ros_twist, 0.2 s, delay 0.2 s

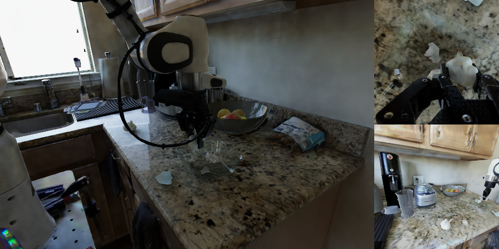R 462 -16 94, 0 0 -100, -23 97 0, 32. Camera 123 -492 386, 51 78 -37, 82 -56 -5

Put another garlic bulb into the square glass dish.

twist: {linear: {x: -0.002, y: -0.002, z: -0.104}, angular: {x: 0.00, y: 0.00, z: 0.00}}
gripper: {position: 0.000}
